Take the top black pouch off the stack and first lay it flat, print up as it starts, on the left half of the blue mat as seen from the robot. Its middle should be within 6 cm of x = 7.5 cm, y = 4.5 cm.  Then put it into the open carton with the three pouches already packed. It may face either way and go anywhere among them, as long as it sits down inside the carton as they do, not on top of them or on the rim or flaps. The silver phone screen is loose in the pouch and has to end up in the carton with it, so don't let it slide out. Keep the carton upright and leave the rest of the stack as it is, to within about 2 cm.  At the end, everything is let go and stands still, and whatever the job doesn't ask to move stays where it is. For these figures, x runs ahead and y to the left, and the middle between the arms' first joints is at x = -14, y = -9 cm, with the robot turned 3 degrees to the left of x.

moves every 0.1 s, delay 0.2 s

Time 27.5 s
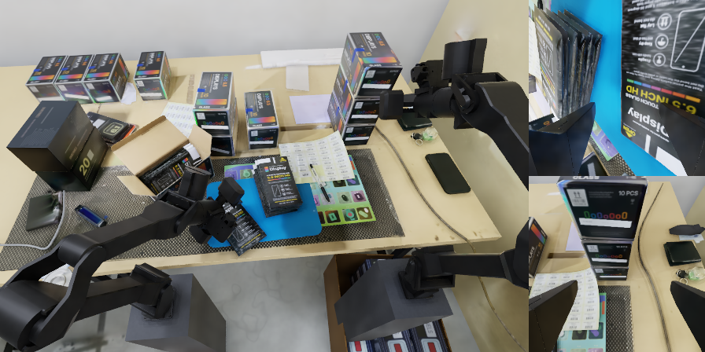C554 R584613389492566575600503508086 L478669347552573545442568456059

L504504487497502499500
L505503488498502499500
L506504486497502499500
L505504488497501499500
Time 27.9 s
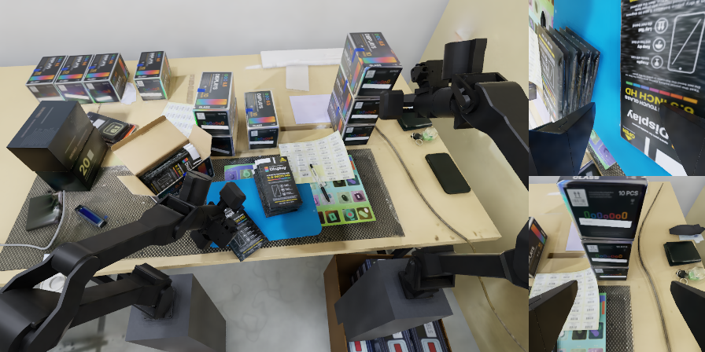C554 R584613389492566575600503508086 L480669343554573542442569456059

L505503488497501499500
L506503487497502499500
L505503489497502500500
L506503489498502500500
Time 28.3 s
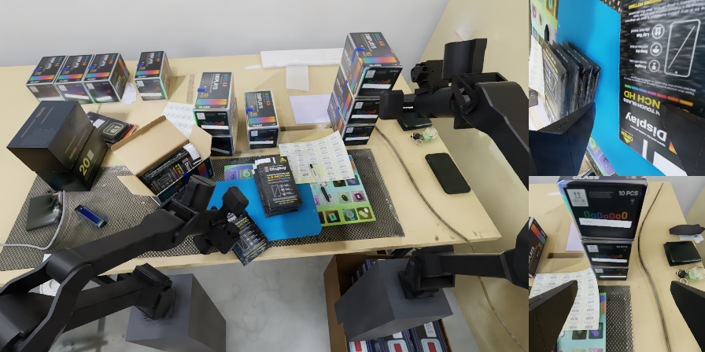C554 R584613389492566575600503508086 L482669339556572540443569456059

L507504488497502499500
L506504489497502499500
L506504490497501499500
L507504489497502499500
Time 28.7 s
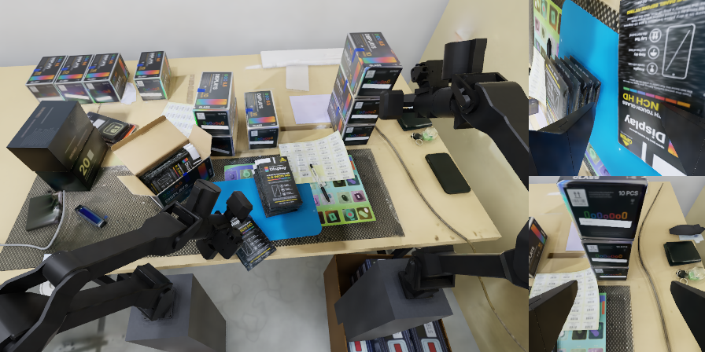C554 R584613389492566575600503508086 L485669336558572537442569456059

L507504490497502500500
L503504493
L504503493
L505503493498501499500
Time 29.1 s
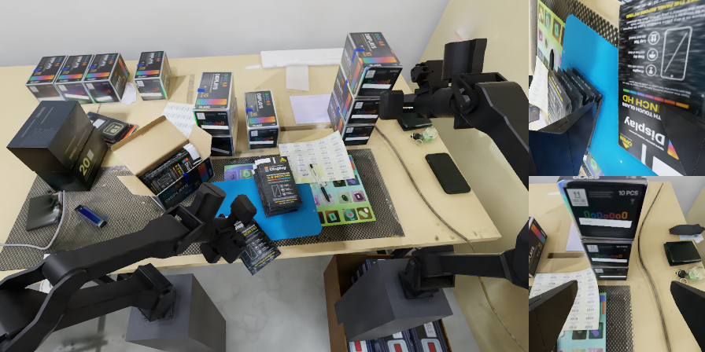C554 R584613389492566575600503508086 L488669333560572534442569456059

L505504493
L504505493
L504504494498501500500
L503504494
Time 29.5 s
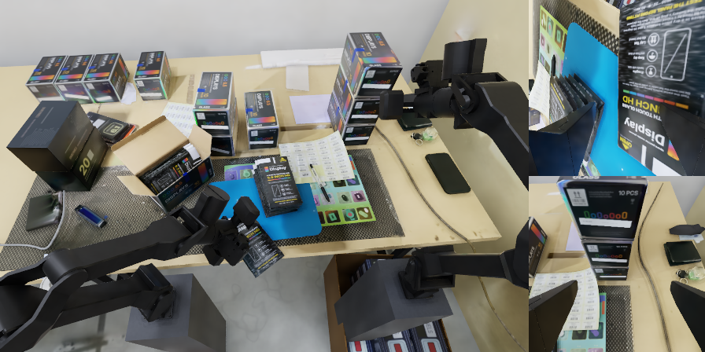C554 R584613389492566575600503508086 L491669331561572533443569456059

L502504494498501500500
L503503495
L502504495498501500500
L503504495
